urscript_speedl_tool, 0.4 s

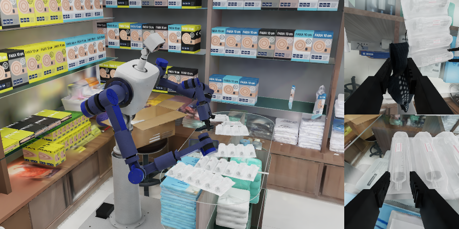R 178 804 1616, 10 64 76, 99 0 -13, 26. L 220 737 1786, 26 94 -23, -30 -15 -94, 19. Base. Camera 827, 0 34 94, 100 0 0

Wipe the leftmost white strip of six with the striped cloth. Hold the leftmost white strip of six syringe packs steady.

speedl(in_tool([0.000, 0.000, 0.000, 0.00, 0.00, 0.00]), a=5) # right
rq_move(197) # right
speedl(in_tool([0.021, 0.255, 0.043, -0.24, 0.56, -0.10]), a=5) # left
rq_move(255) # left
set_base([0.000, 0.000, 0.000])
